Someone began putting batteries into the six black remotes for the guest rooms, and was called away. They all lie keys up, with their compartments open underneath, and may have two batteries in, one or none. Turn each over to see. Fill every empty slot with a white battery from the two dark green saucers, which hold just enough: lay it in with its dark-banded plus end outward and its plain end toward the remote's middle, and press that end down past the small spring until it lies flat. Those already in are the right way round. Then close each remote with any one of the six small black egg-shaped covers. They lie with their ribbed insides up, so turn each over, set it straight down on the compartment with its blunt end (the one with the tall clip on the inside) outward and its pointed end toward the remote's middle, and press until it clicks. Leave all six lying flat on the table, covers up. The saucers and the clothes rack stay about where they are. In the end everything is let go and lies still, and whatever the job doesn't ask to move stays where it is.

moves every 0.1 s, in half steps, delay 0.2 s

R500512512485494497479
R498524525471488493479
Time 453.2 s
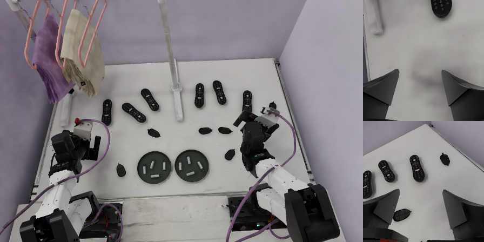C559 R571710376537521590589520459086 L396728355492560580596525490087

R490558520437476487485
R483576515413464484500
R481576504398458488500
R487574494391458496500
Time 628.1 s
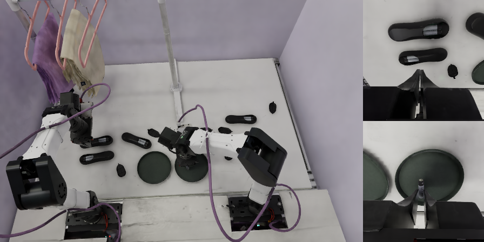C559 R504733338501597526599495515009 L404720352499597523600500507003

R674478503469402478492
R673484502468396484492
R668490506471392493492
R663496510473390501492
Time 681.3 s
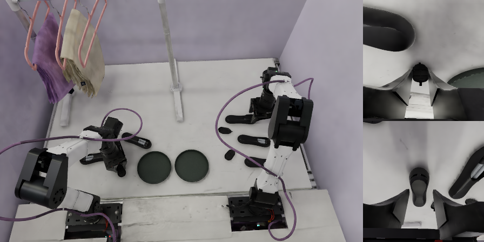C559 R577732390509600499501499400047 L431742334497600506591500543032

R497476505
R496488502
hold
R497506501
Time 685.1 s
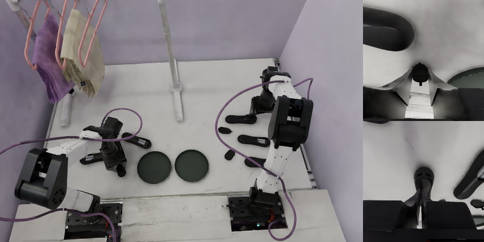C559 R577732393509600503498503400000 L431742334497600507591500542032

R497570457483500501500
R493580441477500502500
R493580438475500503500
R493580434472500503500
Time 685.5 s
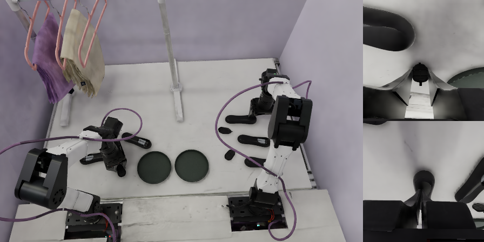C559 R577735393509600503498503400000 L431742334497600507591500542032

R494558451477500502500
R497534467484500502500
R500518478488500500500
R500502488493500500500
R501504491
R501504491
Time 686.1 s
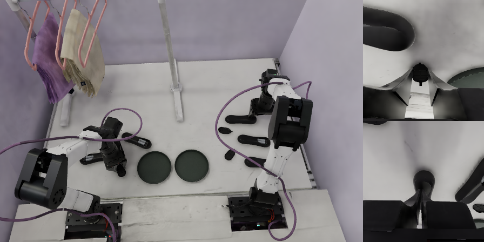C559 R577735393509600504499505400000 L431742334497600507591500542032

R501504491
R501504491
R501506491
R501504491
R501504491
R501504491
R501504491
R501504491
R500504493
R500504493
R502504494
R502504494
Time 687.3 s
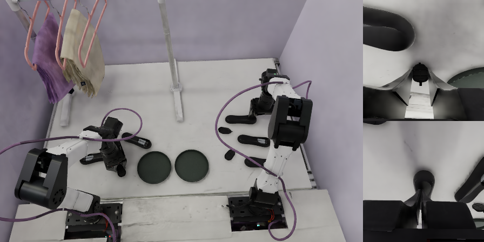C559 R577735392509600503498503400000 L431742334497600507591500542032

R502504494
R499486494498500499540 L501484498
R499468494500500500540 L501466498
R478440486513496509540 L518434512508494484490
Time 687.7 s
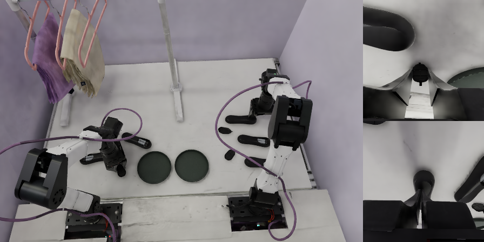C559 R577735392509600503498503400003 L431742334497600507591500542032

R459410490531492518532 L538408529522488466490
R427388524561484535528 L590396568537484431490
R403374558585476548516 L632396590547482402490
R380368575606464561500 L654386607553488382490
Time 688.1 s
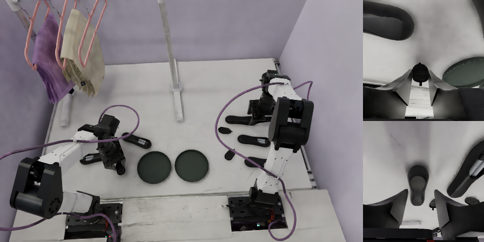C559 R574732387504600501499501400060 L433734335503599512589492544032

R363366571613454569500 L662370622562494371490
R354356546616442571500 L642360609565506378490
R352336530623436568500 L625348598568514384490
R356332509623432563500 L605348580566522398490
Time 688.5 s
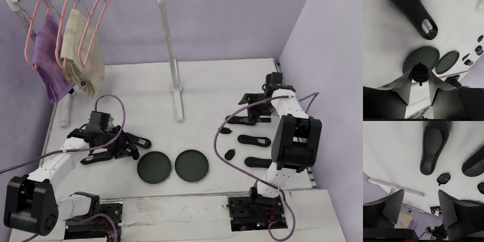C559 R560719389477591535505537407069 L450722348545582536570443543032

R362334489622430558500 L592352564564528408490
R372348474619428551500 L580366545558536418490
R379358459615428546500 L573376531554542428490
R385372446611426541500 L578400522544552436490
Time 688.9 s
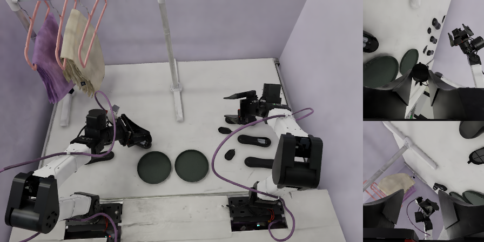C559 R541706388442558557509574433069 L464708359575544549538410522032

R389378435612424537500 L585420517536562440490
R381414418600418534500 L594448525527564451490
R371454402588412533500 L593460537524562459490
R358490396570410529500 L569468526523546472490
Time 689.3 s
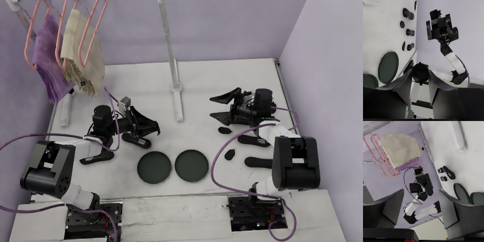C559 R526698383420528554507593463069 L473702364590518540516402510032

R354506398557412525500 L546478511519532481490
R372502414546432521500 L522480493515520488490
R398482441540454516500 L513478492513514492490
R426450471541476517500 L509480494512510493490
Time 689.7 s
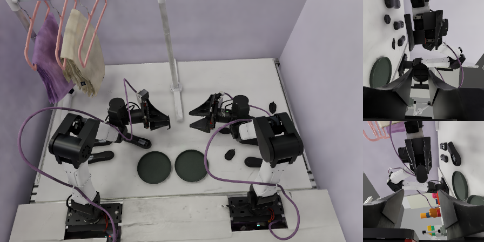C559 R502705370402508518505598483069 L485703371598504520503400506032

R439442487538488515500 L509480497513510494490
R453450496532494513500 L509482497513508494490
R463456498526498512500 L509482497512508496490
R477458502524500511500 L508486495509506497490
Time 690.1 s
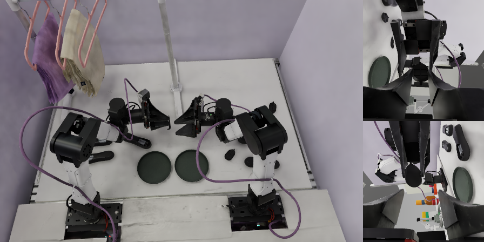C559 R489706364400504504504599490069 L485703370598502518502400505032

R488460504523500512500 L505492496507504497490
R493458503523500512500 L503496499
R493458503523500512500 L501496498
R493458503521500511500
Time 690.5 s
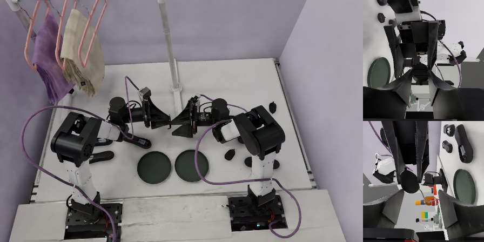C559 R487706364400504503504600491069 L486701370599500515500400501032

R493460503522498510500
R493462503521498509500
R496466499518498509500
R501474496516498508500
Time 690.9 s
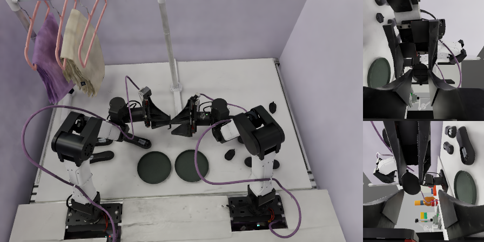C559 R486705365400502504502600494069 L486701370599499514499400500032

R502480494513498506500 L498500503
R502486494508498503500 L498500503
R503492495 L498500503
R502494497 L498500503
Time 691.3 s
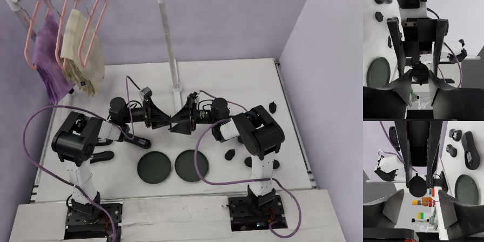C559 R485702365400499504499600500069 L486701369599499514499400500032

R501500496 L498500503
R502504497 L498500503
R501506498
R501506498
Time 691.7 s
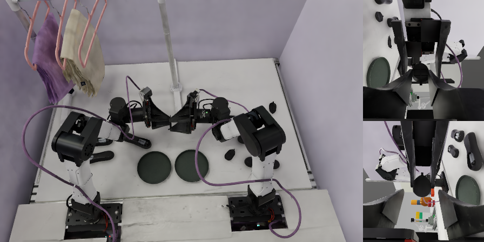C559 R486700365400498504498600502069 L486701369599499514499400500032

R501506498
R500506500
R500504500
R500504500
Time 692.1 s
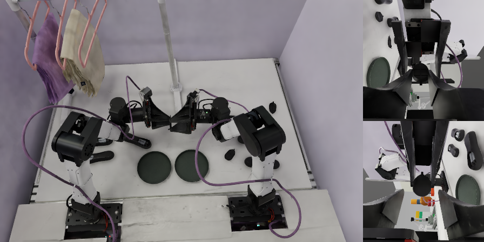C559 R486700364400498503498600502069 L486701369599499514499400500032

R500504500
hold
hold
hold
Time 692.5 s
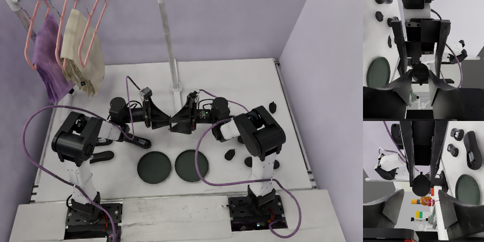C559 R486701364400499503499600502069 L486701369599500514500400500032

R500500500500500500460
R500500500500500500460
R500500500500500500465
R500500500500500500490
